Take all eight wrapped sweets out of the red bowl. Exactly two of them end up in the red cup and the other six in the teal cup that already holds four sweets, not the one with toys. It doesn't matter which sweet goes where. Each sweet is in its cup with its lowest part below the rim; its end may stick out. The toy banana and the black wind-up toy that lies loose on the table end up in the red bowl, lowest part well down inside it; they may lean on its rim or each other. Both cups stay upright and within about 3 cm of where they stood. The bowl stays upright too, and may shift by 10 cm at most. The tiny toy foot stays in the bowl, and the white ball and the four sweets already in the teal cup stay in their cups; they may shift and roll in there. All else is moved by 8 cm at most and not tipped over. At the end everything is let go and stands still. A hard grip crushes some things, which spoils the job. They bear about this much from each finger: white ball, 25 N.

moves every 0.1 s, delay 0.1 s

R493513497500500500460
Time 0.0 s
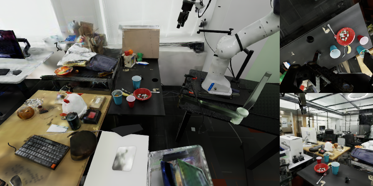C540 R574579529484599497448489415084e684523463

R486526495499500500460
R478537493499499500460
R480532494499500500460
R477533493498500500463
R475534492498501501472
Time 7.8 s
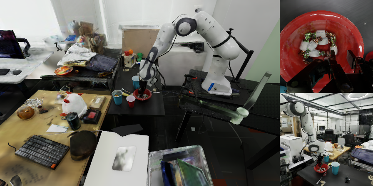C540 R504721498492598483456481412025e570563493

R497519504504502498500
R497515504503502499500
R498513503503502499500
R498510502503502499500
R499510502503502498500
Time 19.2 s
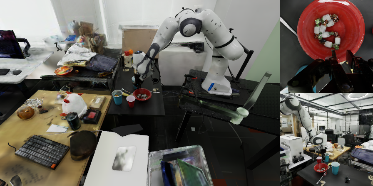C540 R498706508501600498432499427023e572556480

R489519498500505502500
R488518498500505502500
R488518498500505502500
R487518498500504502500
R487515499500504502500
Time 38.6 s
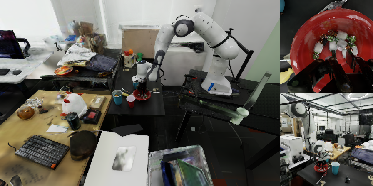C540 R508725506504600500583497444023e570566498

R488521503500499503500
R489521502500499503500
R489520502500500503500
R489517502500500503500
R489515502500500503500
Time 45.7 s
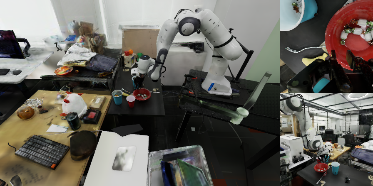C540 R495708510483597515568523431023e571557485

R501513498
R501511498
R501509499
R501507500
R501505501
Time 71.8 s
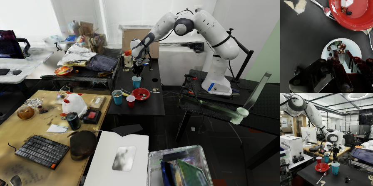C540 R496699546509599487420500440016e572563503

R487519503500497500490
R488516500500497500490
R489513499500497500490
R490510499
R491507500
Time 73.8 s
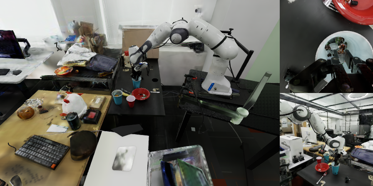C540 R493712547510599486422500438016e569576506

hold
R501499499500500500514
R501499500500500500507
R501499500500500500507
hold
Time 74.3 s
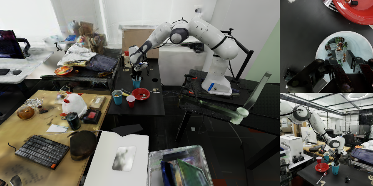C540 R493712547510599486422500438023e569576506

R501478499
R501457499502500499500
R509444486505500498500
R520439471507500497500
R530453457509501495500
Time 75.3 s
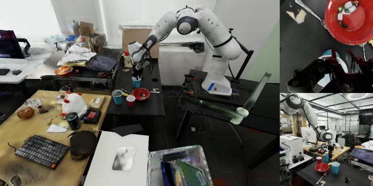C540 R500695528516599499424511436023e573555490

R530510468510502499500
R527517473510502499500
R523521478509502499500
R516517487508503500500
R510519496507503501500
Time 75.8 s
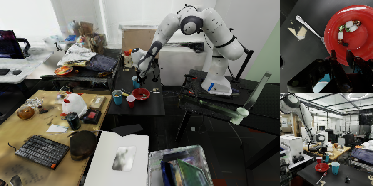C540 R508700516519598506425518436023e573553481

R505519503507503501500
R503520506507503501500
R501520507506502501500
R499518506506502501500
R497515506506502501500
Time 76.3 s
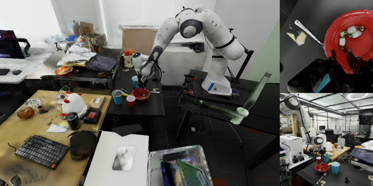C540 R511708514520597510425522438023e571556478

R496513506506502501500
R495512506506502501500
R495512506505502501500
R494511506505502501500
R494508506505502502500
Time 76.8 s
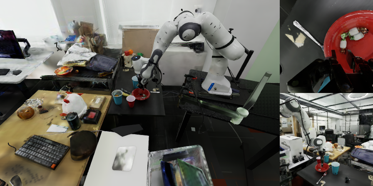C540 R511711513521597512425524438023e570559476

R494505507504502502500
R495503506504502502500
R495502507504502502500
R495501507504502502500
R496502505503501501500
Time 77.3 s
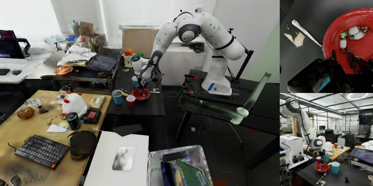C540 R511712514520597514425524439023e569561476

R498502503
R499502501
hold
hold
hold
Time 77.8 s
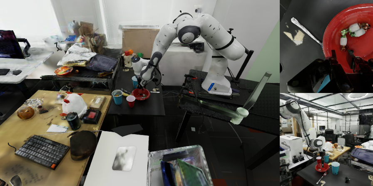C540 R510713515520597516424525440023e569562474

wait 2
R503513496
R505525493
R506530492
R504533492
R501531494
R499526496
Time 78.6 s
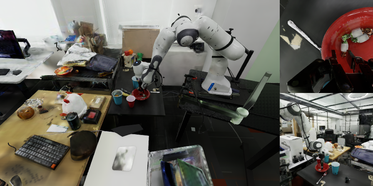C540 R512720514520596517425526440023e567566474

R497522496
R497518496
R497515496
R497513496498502501500
R498512497
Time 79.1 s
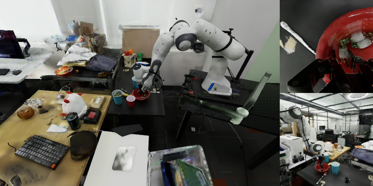C540 R512727513520596518425527440023e565573473

R498513497
R498512497
R498510496
R498507496
R498505496
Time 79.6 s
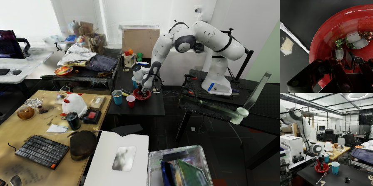C540 R512730514520596519425528440023e565575474

R499503496498502500500
R499503496498502500500
R499503496
R500503496498501500477
R501503497498501500477
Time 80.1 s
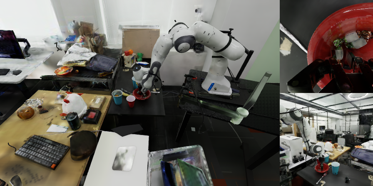C540 R511730513520596518424527440020e565575474

R501503497499501500480
R502502498499500500485
R502502498499500500485
R502502498499500500485
R502502498
R502502498
R502502498
R502502498
R502502498
R502502498
R502502498
R502502498
R502502498
R502502498
R502502498
R502502498
R502495498
R502487498
R502470498499497501490
R502453498499494502490
R503434499498487504490
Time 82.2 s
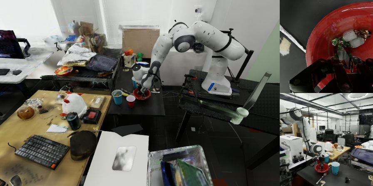C540 R510729513519597517424525440015e565573475

R507420501498481505490
R507414509498476506490
R507414516498474507490
R502424529498474507490
R498435540497473507490
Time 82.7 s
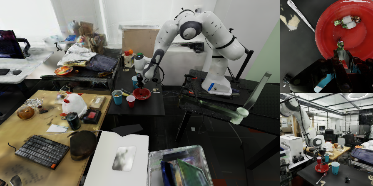C540 R505706516506598517436517425015e572556478

R495452544497475506490
R492466542496477505490
R491476538497479504490
R487487535497479504490
R482494535497479504490
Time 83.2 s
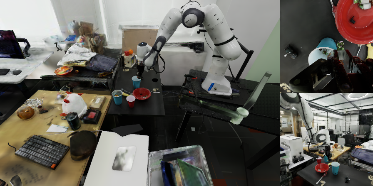C540 R500691533494599513455509411015e579547492

R480500534497480504490
R482516530497480504490
R486531523497480504490
R488540516498481504490
R490534509499485503490
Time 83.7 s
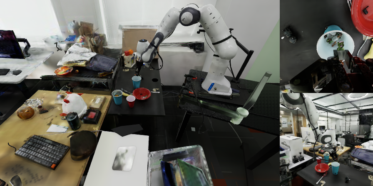C540 R494693545486599505473501404015e580551506

R492531504500488502490
R493525500501490502490
R495522498501492501490
R497519499501493501490
R498516500501493501490
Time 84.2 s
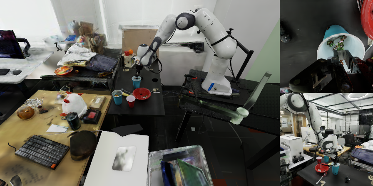C540 R493705547483599501481498402015e578560513

R498514501502493501490
R499512501502493500490
R499511500502494500490
R499511499502494500490
R499510499502494500490
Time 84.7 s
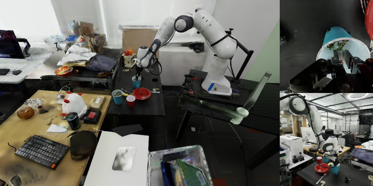C540 R493710547483599501483498402015e577565515

R499507499502494500490
R499504500502494500490
R500502500502494500490
R500501500502495500490
R501500500502495500490
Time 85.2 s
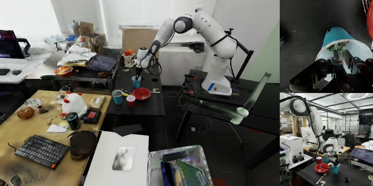C540 R492711547483599501483498401015e576566515

R501500499502495500490
R501501499502496500490
R501501499501497500490
R502501499
hold
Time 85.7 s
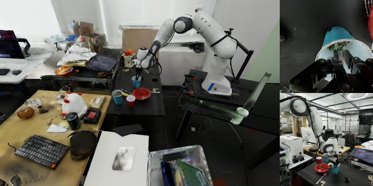C540 R492712547483598501488499401015e576566515

hold
hold
hold
R501499499500500500514
R501499499500500500508
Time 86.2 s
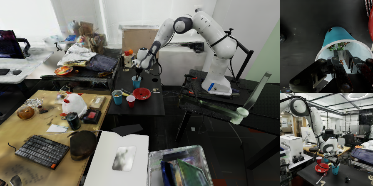C540 R492712547483598501488499401015e576567515

R501498499500500500508
R501498499
R501475499500501499500
R501452499500502499500
R506437485499505497500
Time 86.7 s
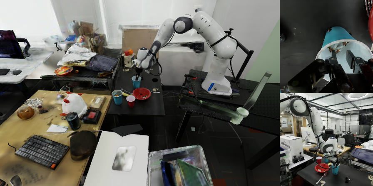C540 R492710547482598502488500401023e577565515

R514430470498508494500
R522450455498509492520
R526471448498510491520
R529490447498510492516
R524499463499509493508
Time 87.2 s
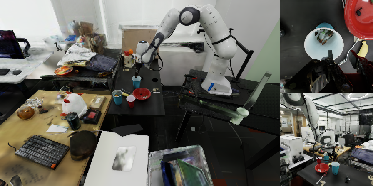C540 R493693536485599502483499401039e581551507

R522505468499509494500
R520507469499509495500
R519509465499510495500
R514506472499509497500
R513508471500509497500
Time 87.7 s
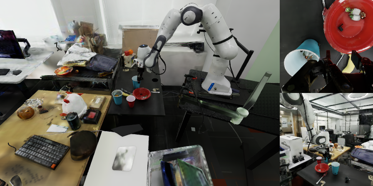C540 R500698522492600501477499403043e579548500

R512512470500510497500
R513515468499510497500
R510514473499509498500
R506518480500508498500
R504520488500508498500
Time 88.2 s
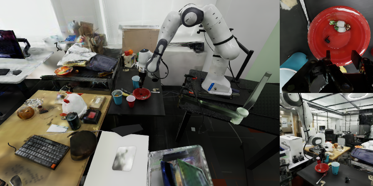C540 R505703508496600500472499404043e577549494

R502521493500508498500
R500520495500508498500
R498517496500507499500
R495515497500507499500
R494513497500506500500
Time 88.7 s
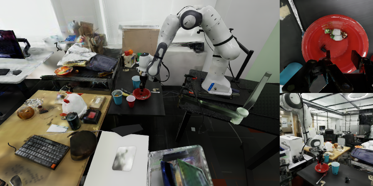C540 R508708506499600499468499405043e575552492

R493512497500506500500
R494512497500506500500
R494512497500506499500
R493510498500506500500
R492508499500505500500
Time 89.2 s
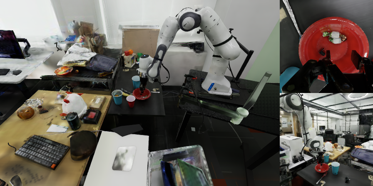C540 R508711504500600499467499406043e574554492

R492506500501505500500
R492504500501505500500
R493504500501505500500
R493503501500505500500
R494503501500504500500
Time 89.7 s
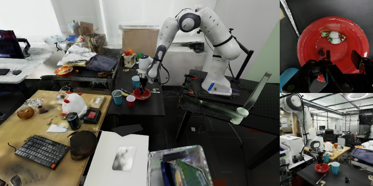C540 R508712504499600499465499406043e573555491

R496503501
R499502501
hold
hold
R502499500
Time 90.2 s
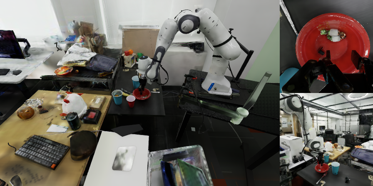C540 R506713504499600500462499407043e572556490

R502498500
R502498500
R502498500
R501498500
R501498500
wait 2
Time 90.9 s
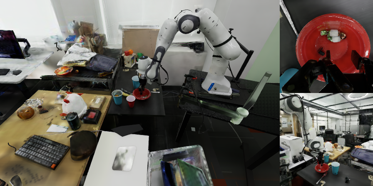C540 R506713504499600499462499407043e572556490

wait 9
R504515498
R506527497
R507533497
R504538498
R498537498
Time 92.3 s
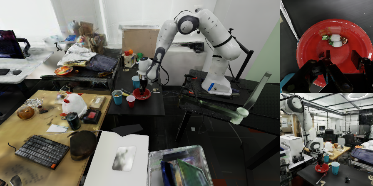C540 R509717504502600499462500408043e571558490

R493534499500499503500
R490530499500499503500
R489527499500499503500
R489524500500499503500
R490521500500499504500
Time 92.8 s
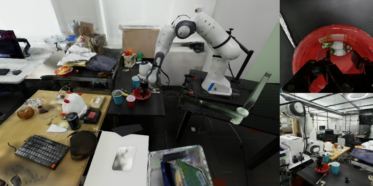C540 R511725503503600499462500407043e569564491

R490520500500499504500
R491520499500499504500
R491519499500499503500
R491516499500499503500
R491514499500499503500
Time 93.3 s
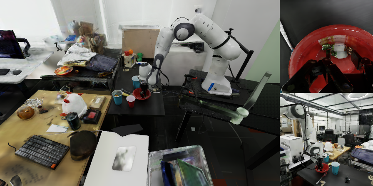C540 R511729504503600499462500407043e568568491

R491512499500499503500
R491511499500499503500
R492510499500499503500
R492510499500499503500
R494509499500499503460
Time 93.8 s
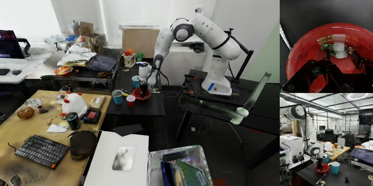C540 R510730503501600499462500407043e567569491

R496507500500499502460
R498505501500500501460
R500507499500500501467
R501507498500500500470
R501507498500500500470
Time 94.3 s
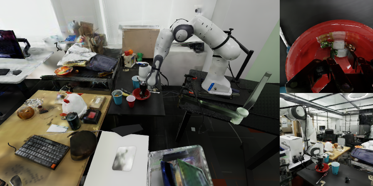C540 R508730504500600499462499407029e567569491

R501507498500500500470
R501507498
R501507498
R501507498
R500501499
R499495499
R496481499
R493468499
R489450496
R489437492
R496447491
R505461492
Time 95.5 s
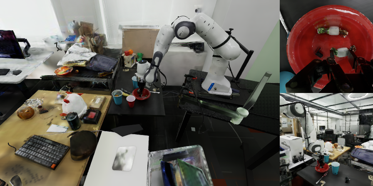C540 R501718504497600499463498407029e569564491

R513478494500500497490
R516489496501501497490
R515494497501501497490
R512493497501501497490
R509492498
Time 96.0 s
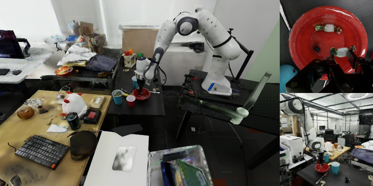C540 R502715502498600499463498407029e571559490

R506492499
R503494500
R502497501
hold
R500502501
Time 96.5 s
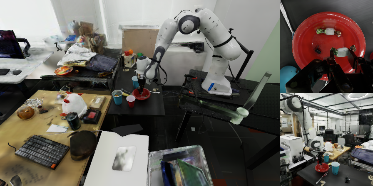C540 R504712502500600500463500407029e572557488

R499503501
R498502500
R498502500
R498502500
R498502500
R498502500
R498502500
R498502500
R498502500
R498502500
R498502500
R498502500
R498502500
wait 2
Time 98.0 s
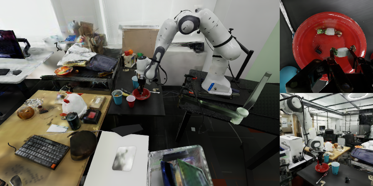C540 R504713502500600500462500407029e572557488

hold
hold
hold
R497485496500507502490
R493470492501514503490
R486460483502520504490
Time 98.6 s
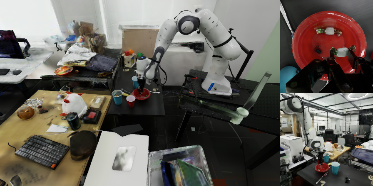C540 R502712502499600500458499409029e572556486

R481454476503523505490
R480457469503524504490
R480462465503524504490
R488474474502519502490
R485479476502519502490
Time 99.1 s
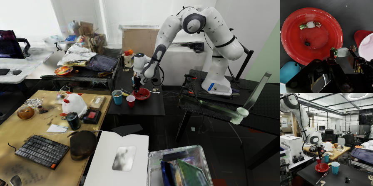C540 R493700492494600505438500422029e574551477

R481483477502521502490
R484486483501517502490
R479493478502518503490
R475502474503520503490
R480505481502517502490
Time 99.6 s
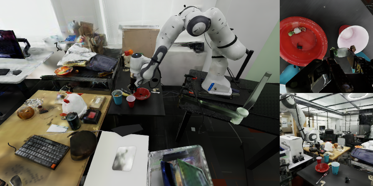C540 R486694483492599510421500439029e575552466

R481519482503517502490
R484528488503518502490
R486529493503517502490
R489530496502512501490
R491526499501508501490
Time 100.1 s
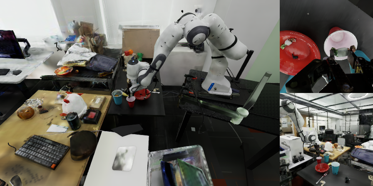C540 R482702476493599515411500454029e573560458

R493522501500506501490
R494517502500505501490
R495513501500504501490
R495511501500503501490
R496510501500503501490
